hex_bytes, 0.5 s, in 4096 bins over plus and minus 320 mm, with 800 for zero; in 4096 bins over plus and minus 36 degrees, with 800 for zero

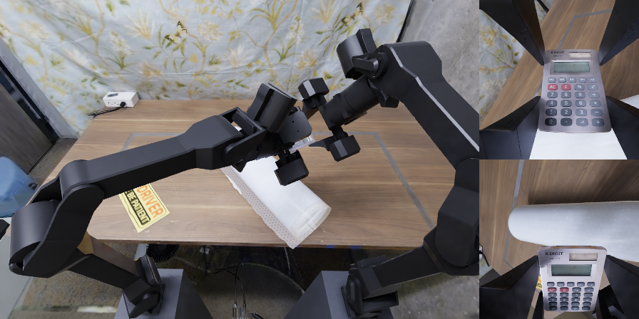R 160 356 422, -38 85 36, 39 50 -77, 52. L 111 360 400, 54 53 65, 40 52 -76, 52. Camera 623, -1 73 68, 100 1 0

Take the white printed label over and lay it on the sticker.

80080380080F80280F0008008088027F97FC807DE7
